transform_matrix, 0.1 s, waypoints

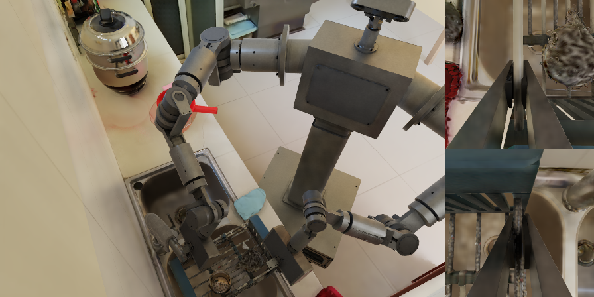R 731 -265 66, 39 -25 -88, -53 -85 0, 6. L 633 8 76, 36 -23 -91, -53 -85 0, 5. Base. Camera 993 29 1228, -52 -29 -80, -48 88 0
right matrix: 0.748 -0.534 0.394 0.731 -0.472 -0.845 -0.251 -0.265 0.467 0.002 -0.884 0.066; gripper: 0.006
left matrix: 0.769 -0.529 0.359 0.633 -0.478 -0.848 -0.228 0.008 0.425 0.004 -0.905 0.076; gripper: 0.005
base: 0.000 0.000 0.000

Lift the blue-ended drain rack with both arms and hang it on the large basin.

right matrix: 0.744 -0.540 0.393 0.733 -0.478 -0.842 -0.251 -0.269 0.466 -0.001 -0.885 0.064; gripper: 0.000
left matrix: 0.760 -0.544 0.354 0.638 -0.492 -0.839 -0.234 0.005 0.425 0.004 -0.905 0.074; gripper: 0.000
base: 0.000 0.000 0.001
